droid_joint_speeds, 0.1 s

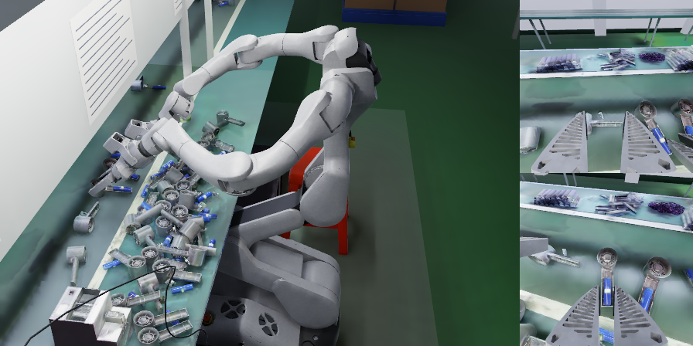R joints -4 -20 -97 -74 119 -27 -45, 463 26 79, 60 16 -79, 25 -97 0, 25. L joints 28 47 59 -95 -98 38 49, 495 182 142, 75 -4 -66, -7 -100 -1, 71. Base. Camera -228 1625 1234, 11 -82 -56, -99 -13 0

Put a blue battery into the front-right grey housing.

[0.13, -0.54, 0.13, -0.95, 0.27, 0.01, -0.50, 0.79, 0.00, 0.00, 0.00, 0.00, 0.00, 0.00, 0.00, 0.40, 0.000, 0.000, 0.00]
